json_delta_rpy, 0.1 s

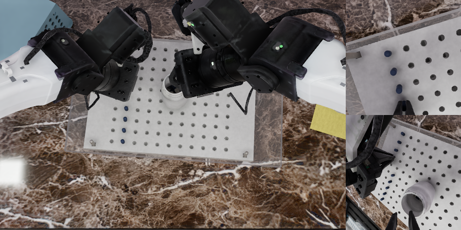R 269 -6 144, 14 53 -84, 34 -82 -46, 13. L 307 105 49, 30 -12 -95, -34 -94 1, 5. Camera 0 -4 875, 27 1 -96, 0 -100 -1

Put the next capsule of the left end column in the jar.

{"right": {"position": {"x": 3.6, "y": -14.2, "z": -4.2}, "rotation": {"roll": -2.4, "pitch": -2.1, "yaw": -2.2}, "grip": 0.13}, "left": {"position": {"x": 0.5, "y": -0.9, "z": 13.9}, "rotation": {"roll": -1.3, "pitch": -1.3, "yaw": 0.0}, "grip": 0.00}}
